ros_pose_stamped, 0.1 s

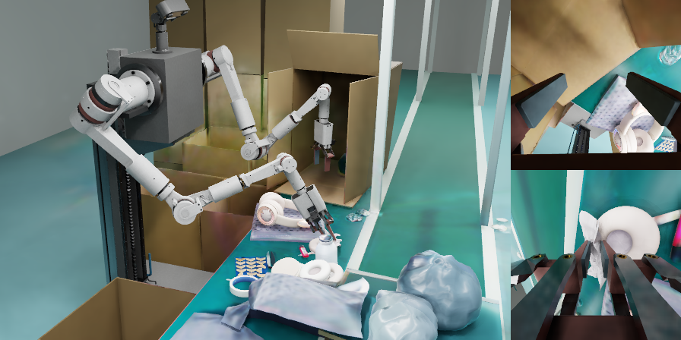R 602 -4 44, 48 16 -86, -82 -28 -51, 15. L 467 408 137, 0 0 -100, 68 -74 0, 78. Camera 951 -1675 901, -32 88 -34, 94 35 0
right_pose: {position: {x: 0.6022, y: -0.0038, z: 0.0436}, orientation: {x: -0.784, y: 0.562, z: -0.157, w: 0.212}}
right_gripper: {position: 0.0148}
left_pose: {position: {x: 0.4671, y: 0.4076, z: 0.1370}, orientation: {x: 0.932, y: 0.363, z: -0.002, w: 0.002}}
left_gripper: {position: 0.0782}

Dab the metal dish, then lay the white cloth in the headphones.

right_pose: {position: {x: 0.6029, y: -0.0039, z: 0.0547}, orientation: {x: -0.783, y: 0.562, z: -0.157, w: 0.214}}
right_gripper: {position: 0.0012}
left_pose: {position: {x: 0.4670, y: 0.4076, z: 0.1369}, orientation: {x: 0.932, y: 0.363, z: -0.002, w: 0.002}}
